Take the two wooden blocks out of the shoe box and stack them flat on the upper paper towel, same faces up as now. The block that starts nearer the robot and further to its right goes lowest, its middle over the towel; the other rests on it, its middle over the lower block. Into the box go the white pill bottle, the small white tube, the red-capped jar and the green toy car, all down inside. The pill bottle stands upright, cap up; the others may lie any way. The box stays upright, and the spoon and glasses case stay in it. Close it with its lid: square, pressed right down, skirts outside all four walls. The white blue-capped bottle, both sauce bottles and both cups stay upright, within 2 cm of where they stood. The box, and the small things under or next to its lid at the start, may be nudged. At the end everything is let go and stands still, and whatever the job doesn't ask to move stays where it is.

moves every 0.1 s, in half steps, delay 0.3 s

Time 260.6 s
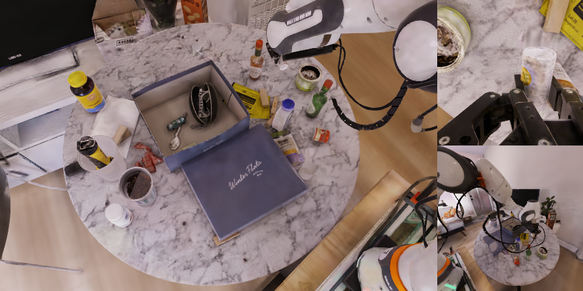C563 R548685425496598517402499481029e578560317

R427440444497490494490
R416482442497492496490
R419512445
R443522464501500496490
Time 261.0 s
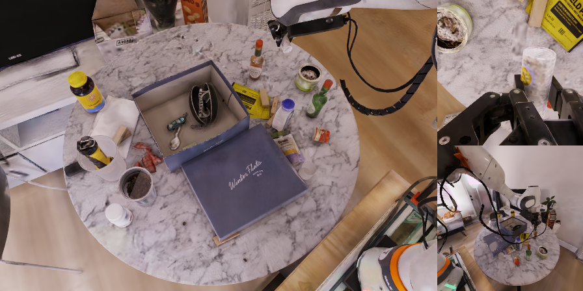C563 R544664421495599514403499476029e579551308

R446524469
R442520470504502497490
R431522468504502497490
R441516478506502499490
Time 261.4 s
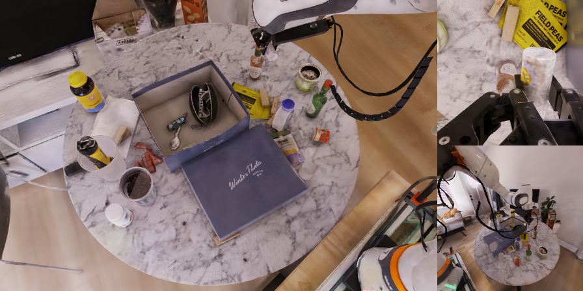C563 R533663412495599511404499471029e577549304

R439518476506502499490
R435520477508502499490
R428524472508502499490
R438520481508502499490
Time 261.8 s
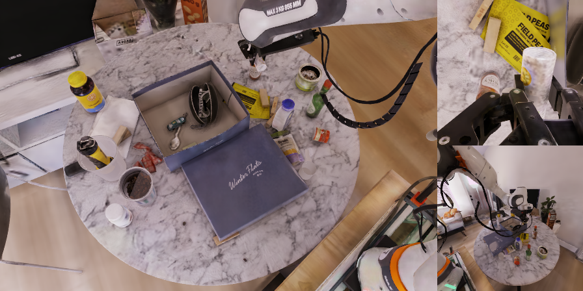C563 R525667404496600509405499469029e574549303

R433522479506502501490
R431524480506502501490
R423528477506502501490
R434528485506502501490
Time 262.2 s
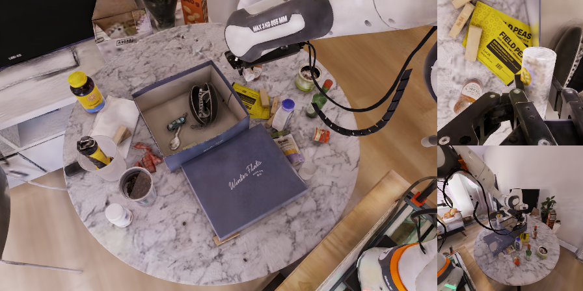C563 R515669396497600508406500467029e571549301

R430530484506502501490
R426532483506502501490
R419534478506502501490
R429530488508502501490
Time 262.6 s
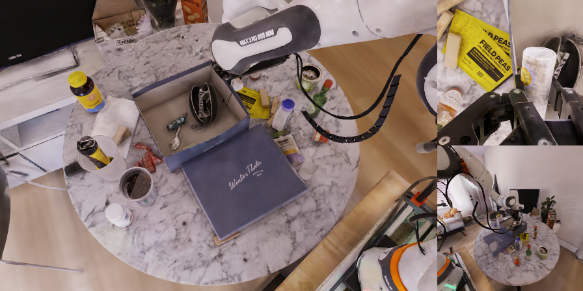C563 R507671390497600507406500465029e568549300

R425530487508502501490
R421532488506502501490
R412534483506502501490
R422530494507502503490
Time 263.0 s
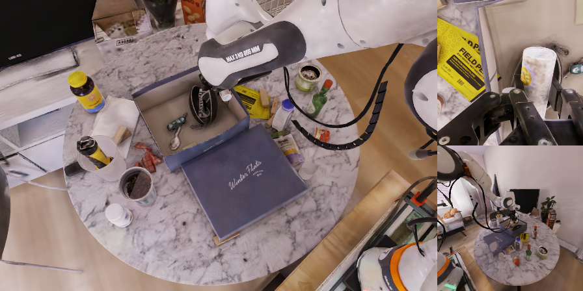C563 R497675382498600506407500463029e564550299

R417532492507502503490
R415534491507502503490
R406538486504502501490
R418534496506502501490
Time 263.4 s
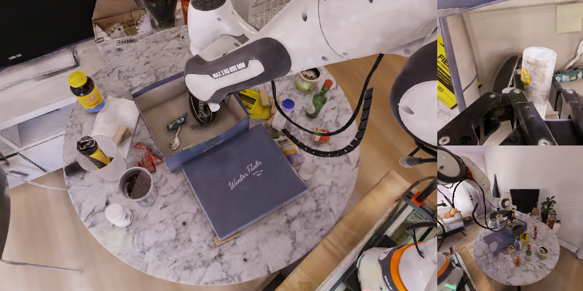C563 R488678375499600505408501461029e560552299

R420546496504502501490
R422556496504502501490
R419566492502500502490
R431556500
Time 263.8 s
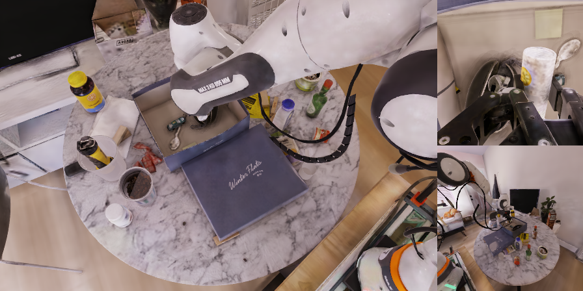C563 R479682369499600504409500459029e556555299

R440570507
R447582512504500501490
R451596511
R458606514505500503490
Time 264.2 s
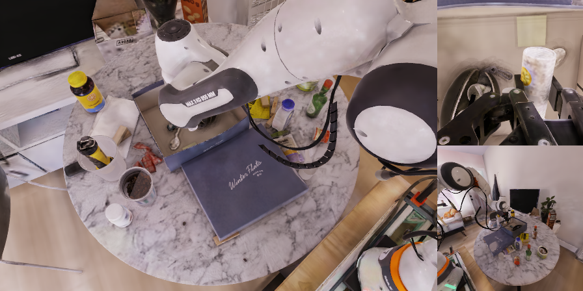C563 R472688364499600502410500457029e551560300

R464604517505502503490
R469594520507502503490
R472570523507504505490
R474556523509504504490
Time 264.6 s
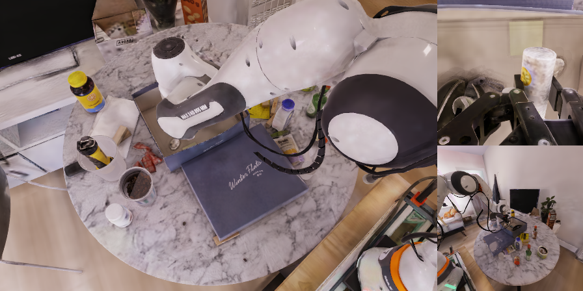C563 R469699362500600501411500455029e547566302

R476548523509504504490
R478544522509504503490
R480542522507504503490
R481540520507506503490
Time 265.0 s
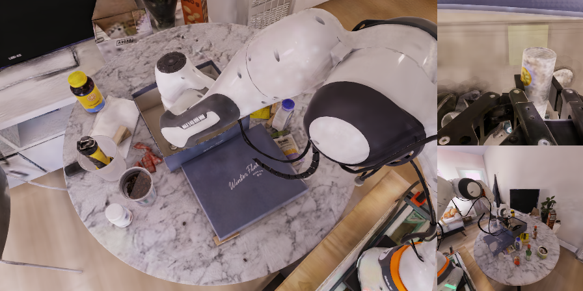C563 R469709362500600500411500454029e545572305

R481538520509506503490e478534500
R483536519509506504490
R483536519509506504490
R485534517507506505490
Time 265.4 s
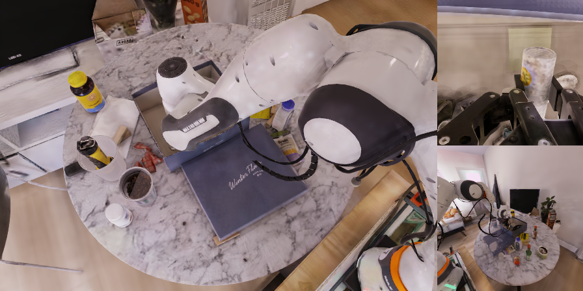C563 R469712361500600500411500454029e544574306

R485528517507506503490
R485522517507506503490
R483518519507506503490
R481516520507506503490
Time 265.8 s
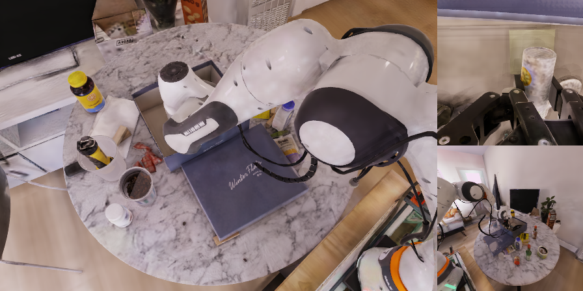C563 R469715361500600501411500454029e543575306

R481516520507506503490
R481516520507506503490
R483516517507504503490
R488514512505504503490
R493508507
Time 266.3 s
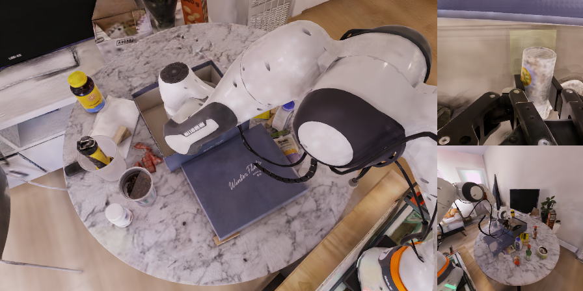C563 R469716362500600501411500455029e543576306

R497502505
hold
R502496500
R504496497
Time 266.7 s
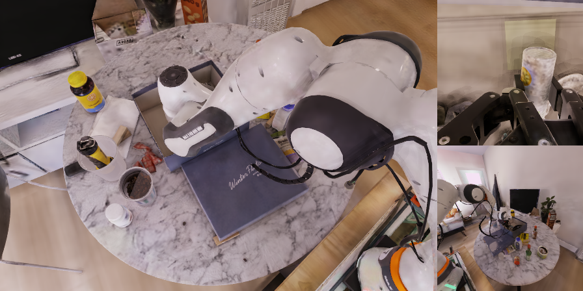C563 R467718363498600504410500456029e541579306

R504498497
R504498497
R504498497
R504498497
R504498497
R504498497
R504498497
R504498497
R504498497
R504498497
R504498497
R504498497
R504496497
R504496497
R502496498500498500516
R502496500500498500516
R502498500500498500516
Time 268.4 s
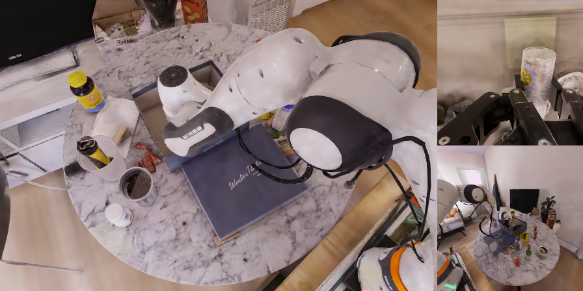C563 R467718364498600504410500457029e541579306

R500498500500498500509
hold
hold
hold
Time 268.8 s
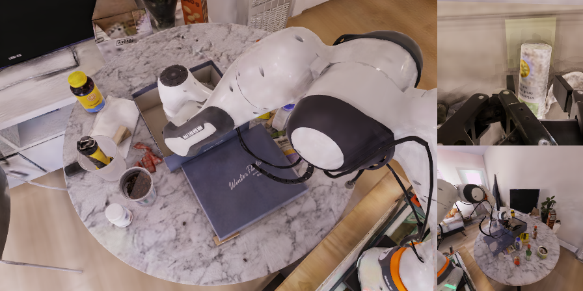C563 R467717363498600504410500457045e541578306

hold
hold
hold
hold
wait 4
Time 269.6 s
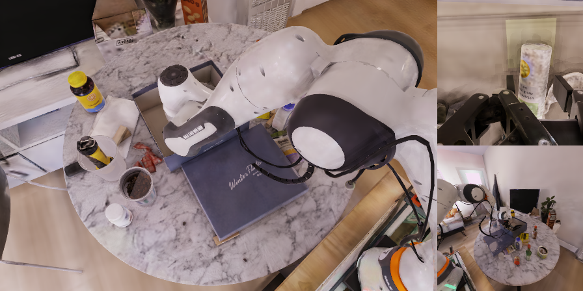C563 R467717363498600504410500456045e542578306

R504486497
R509470492
R511454492
R512440490
R514418489
R518402487
R519380482497508496500
R520362478497514496500
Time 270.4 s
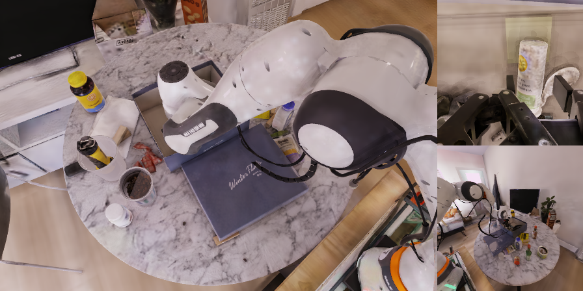C563 R467714363497600504410500456045e543575305

R541358478496524499500
R561360477496534501500
R586396481496534501500
R603432484496530501500
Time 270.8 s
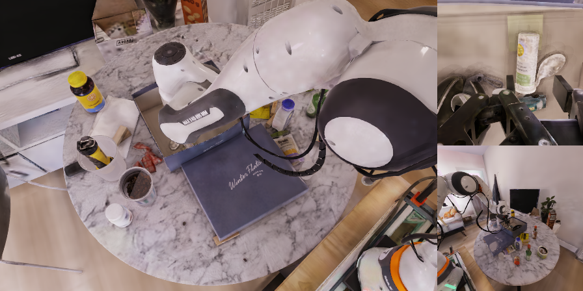C563 R469696363498600505410501457045e548564301

R609460486496526499500
R585480489496520501500
R582488491498520502500
R579492496499518504500
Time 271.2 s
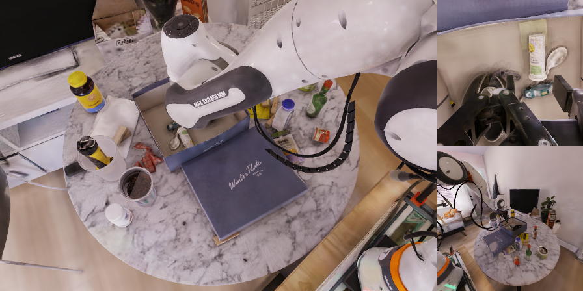C563 R479681362499600504405500468045e556553295

R587494501501520504500
R567494502501516506500
R570494504501516506500
R572492503501516506500
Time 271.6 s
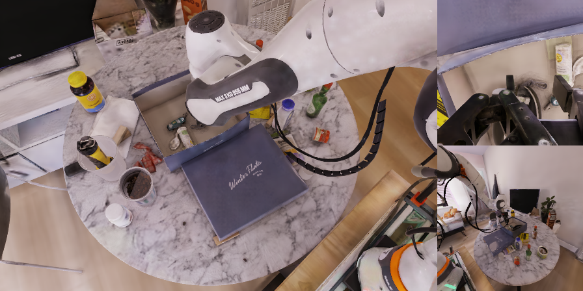C563 R492680362501600502403502475045e562547293

R582494506501516506500
R564492507501512506500
R566492506501512506509
R570492508503514508509
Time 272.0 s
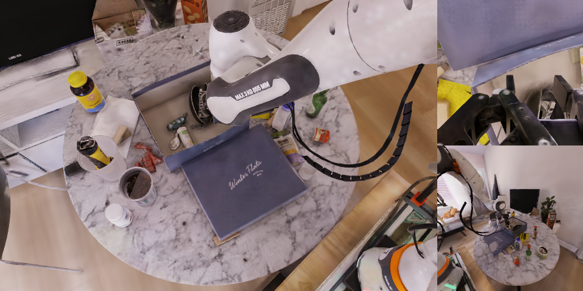C563 R504681362502600501402502481045e567544291

R581492508503516508507
R565492509503512506500
R568490508503512506508
R569490510503514506507
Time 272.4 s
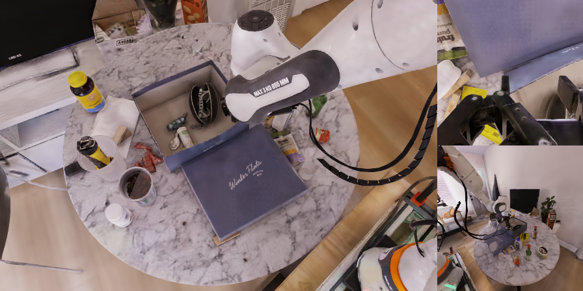C563 R514681362502600501401502486055e570542290

R579492510503516508506
R563492511503512508500
R567492512503512506506
R569490512503514506506
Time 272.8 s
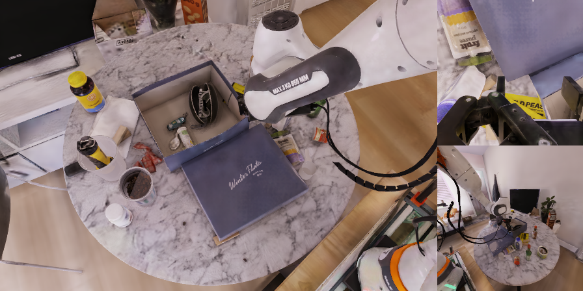C563 R528682363502600500400502492062e575540288

R580492514503516506506
R562490515503512506500
R566490517505512505500
R570492516505514505500
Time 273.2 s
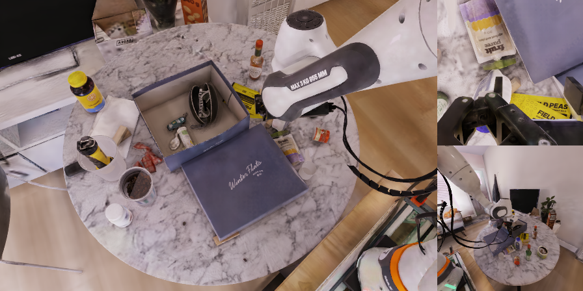C563 R539682363502600500400502497067e579538286

R580492516505516507500
R564492515505512507500
R566494519505512505500
R569496522505514505500
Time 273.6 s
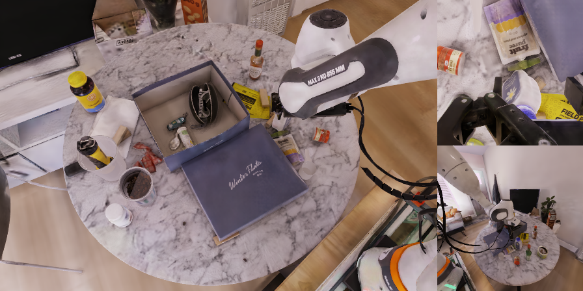C563 R551683364502600499400502502068e582537286

R580498524505516505500
R563498523505512505500
R564508527505514505500
R563520531505516503500
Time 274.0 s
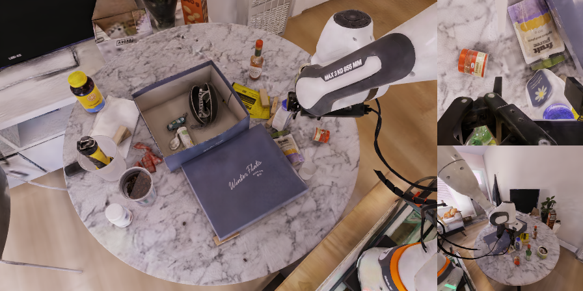C563 R562684364502600499400502508068e585536285

R565530535505518503500
R553530533505514503500
R539538527504514501500
R527540524504516501500
